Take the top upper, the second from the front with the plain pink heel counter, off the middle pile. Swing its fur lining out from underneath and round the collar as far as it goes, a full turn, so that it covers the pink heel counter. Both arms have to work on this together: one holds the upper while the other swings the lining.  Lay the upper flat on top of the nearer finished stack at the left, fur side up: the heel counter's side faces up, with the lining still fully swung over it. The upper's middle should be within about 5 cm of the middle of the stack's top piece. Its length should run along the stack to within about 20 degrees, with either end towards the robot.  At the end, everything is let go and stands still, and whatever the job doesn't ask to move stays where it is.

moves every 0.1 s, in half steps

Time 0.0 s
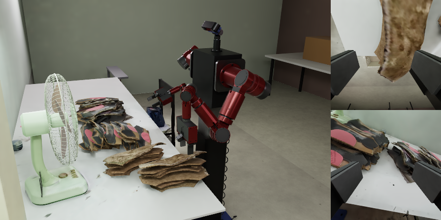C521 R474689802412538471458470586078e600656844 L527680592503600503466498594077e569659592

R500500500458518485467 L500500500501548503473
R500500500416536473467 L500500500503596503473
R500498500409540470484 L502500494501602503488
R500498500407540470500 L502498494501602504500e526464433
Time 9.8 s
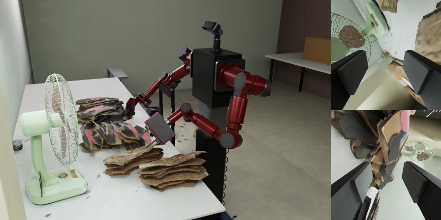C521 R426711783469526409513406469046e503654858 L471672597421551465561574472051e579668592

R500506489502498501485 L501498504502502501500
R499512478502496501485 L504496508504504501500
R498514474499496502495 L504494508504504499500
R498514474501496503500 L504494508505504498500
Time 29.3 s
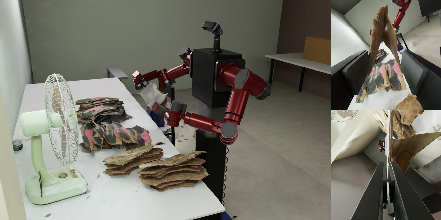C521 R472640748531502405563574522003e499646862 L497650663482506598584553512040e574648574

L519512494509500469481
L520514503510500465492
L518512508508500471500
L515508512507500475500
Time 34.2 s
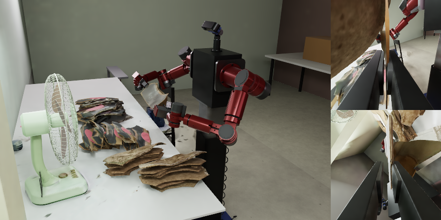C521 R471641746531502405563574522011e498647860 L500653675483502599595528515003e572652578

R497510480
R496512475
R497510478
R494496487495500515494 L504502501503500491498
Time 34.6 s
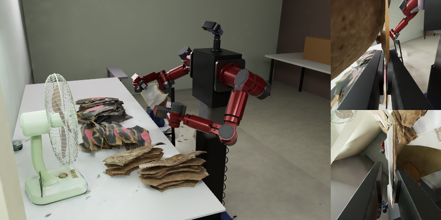C521 R470643741531502405561576521008e496648856 L500652675483502599595526515003e573652578

R489486494489500532494 L509504503507500481498
R489484496488498534500 L511506504507500479498
R489484494488498534500 L510508501505500480498
R487484493488500534500 L508510501505500480498
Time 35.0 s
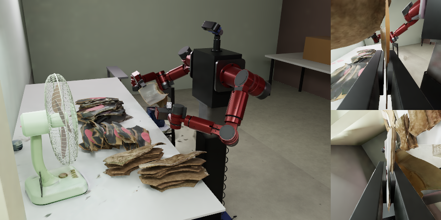C521 R468640740531501405539591514003e494648854 L502653676484500599598511516003e574652577

R489484494488500534500 L508510501507500479498
R489484494490500535500 L508508501507500479498
R489484494490500535500 L506508500505500479498
R491484495488500534500 L506508500505500479498
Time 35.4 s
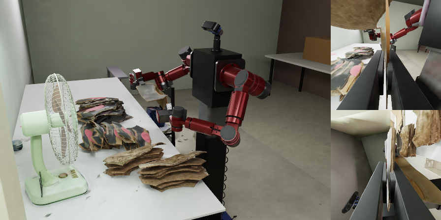C521 R465637739531502405513599506003e493648851 L504655676484497599599494516003e575653577

R491486495488500534500 L507508498507500479498e509512505
R494488494488498534500 L505508498507500481498e508514507
R494486494488498534500 L503508499507500481498
R493486495488500534500 L501508498507500479498
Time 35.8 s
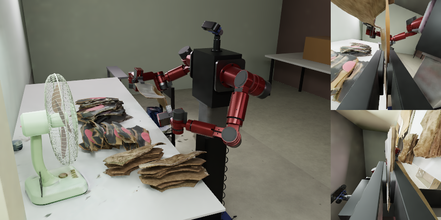C521 R464634738531502405486599497003e491649848 L505657676483495598596478515003e576655578

R495488496488500534500 L503506499507500479498
R496490494487500536500 L503506497507500479498
R496490494487500536500 L501508496507500481498
R498492495490498535500 L499508496507500481498
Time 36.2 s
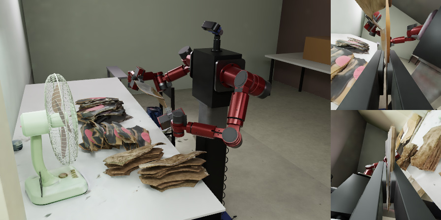C521 R463632737531501405460591488004e491649846 L505658675483492598592462513003e577655577

R498494495490498535500 L499506496507500479498
R499494496488500534500 L499506496507500479498
R501494496488500534500 L501506496505500480498
R501496496488500534500 L499506496505500480498
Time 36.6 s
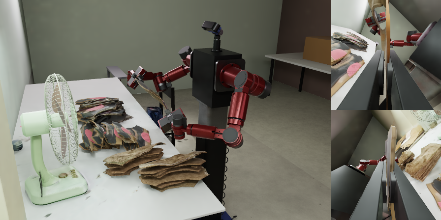C521 R463631736531502405437575481003e490650845 L505659674481490598584448511003e578655577

R501496496488498534500 L499506496507502479498e504508506
R503498497488498534500 L499504497507500479498e506510506
R501500496487500536500 L497504497507500481498
R503502497490500535500 L499504496507500481498
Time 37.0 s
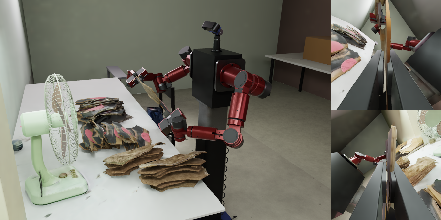C521 R463630736531501405419553474004e491651843 L505661674480488597575434508003e578656578

R505502498490500535500 L498502495507500479498
R507502498488500534500e507516487 L498502495507500481498
R507504498488498534500e508516488 L498502495507500481498
R505504498488498534500 L498502495507500481498
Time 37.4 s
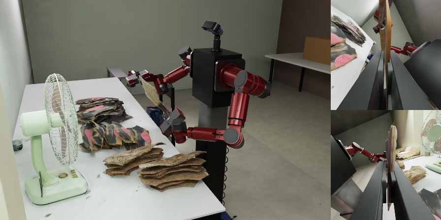C521 R464631735531502405409527470004e492654841 L504661672478486597563423504003e579656577

R505508498488500534500 L496502494507500481498
R507510498488500534500 L496500494507502479498
R509510499488500534500 L498498495507500481498
R509510499487500536500 L498498495507500481498
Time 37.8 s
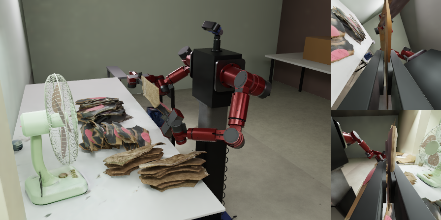C521 R466633735531501405405499469004e494656841 L503661671476485596550414499003e579655576

R509512499490498535500 L498500495507502481498
R509512499490498535500 L497498497507500481498
R508514501488500534500 L497496497505500480498
R508516501488500534500 L498496495505502480498
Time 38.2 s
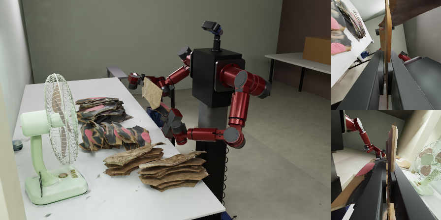C521 R468636735531502405409471469004e496659840 L502661670474484595536407495003e579654575

R509516499488500534500 L498496495507500479498e508508503
R508516501488500534496 L497496497507500481498e509510503
R508516501488500534500 L499494497507500481498
R506510502493500519500 L498496499504500489498
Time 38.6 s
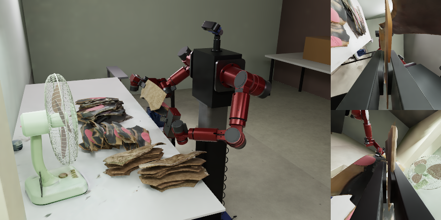C521 R470639735531501405419447473003e498662839 L501660670471484594523403490003e580655575

R506510502495500515498 L501498498503502491514
R506512502493500525498 L499494497505502487507
R504510499493498521498 L497496497504500489500
R504510499493498519498 L499496497503506491500e498504506
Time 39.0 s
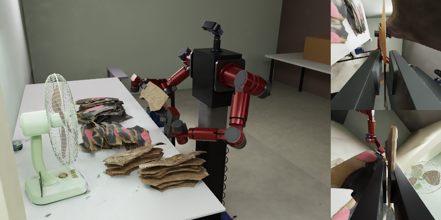C521 R471641735532502405429434475003e500663839 L501659669472483595514402487010e579654575

R506510500493500519498 L500496500501510490500e488502511
R506510502494500517498 L496494501503510491500
R504508501495500515498 L499494497503510492500
R502506501495500513498 L498494499502508494500
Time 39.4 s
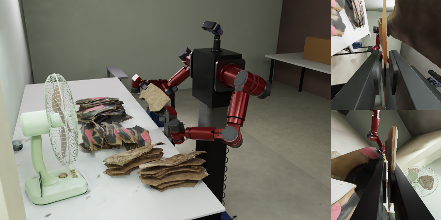C521 R472643735531502405438424478003e501665839 L501658669478483596506401484010e576653576

R504508501496500511498 L498496499502508494500
R504508501496500511498 L498496499502508494500
R502506501496500511498 L498496499502506494500
R502504501497500509498 L498496499501506496500
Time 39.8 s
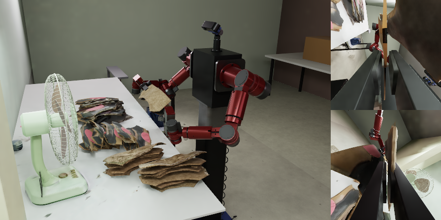C521 R472644735531502405445419481003e502666839 L501657669483482597501402482010e573652577

R502504501497500508498 L498496499501506496500
R502504501497500508498 L497496501
R502504501497500508498 L500498500501504496500
R502504501497500508498 L500498500501506496500
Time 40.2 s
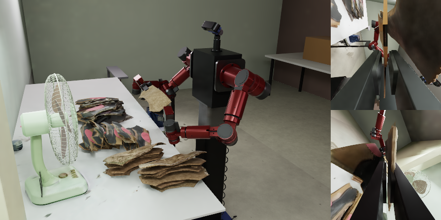C521 R473645735531502405450415482003e503666839 L501656669486482597498402481010e571651578

R502504501497500508498 L497496501501504496500
R502506501497500508498 L498496499501504496500
R502506501497500508498 L500498500503506497500
R502504501497500508498 L500496500503506497500e493506513
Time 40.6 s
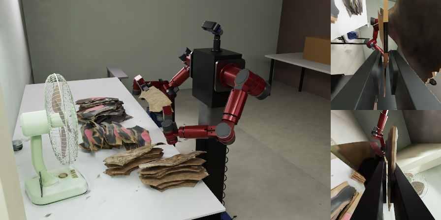C521 R473646736531501405455412484003e504667839 L501656669490481598494402480010e569650580

R502504501497500508498 L498496499501504496500
R502504501497500509498 L498496499501504496500
R502504501497500508498 L500496500501504496500
L499498502502512501500
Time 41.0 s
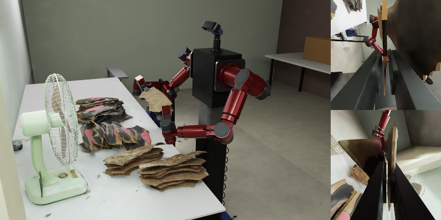C521 R473647736531501405460409486003e505667838 L501655669494480598491403480010e567650582

L500500500502520505500
L497496503501510503491
L495498502500500500491
hold
